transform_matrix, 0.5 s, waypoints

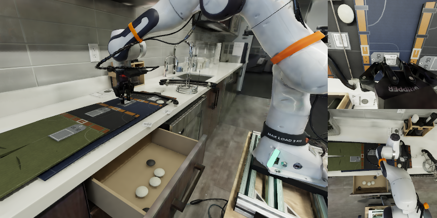R 702 76 234, -3 -2 -100, -5 100 -2, 42. Camera 80 649 523, 50 -78 -37, -83 -55 3
matrix: -0.998 -0.049 -0.026 0.702 -0.048 0.999 -0.022 0.076 0.027 -0.021 -0.999 0.234; gripper: 0.042

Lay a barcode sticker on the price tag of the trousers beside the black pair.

matrix: -0.999 -0.049 -0.005 0.704 -0.049 0.999 -0.002 0.079 0.005 -0.002 -1.000 0.228; gripper: 0.032
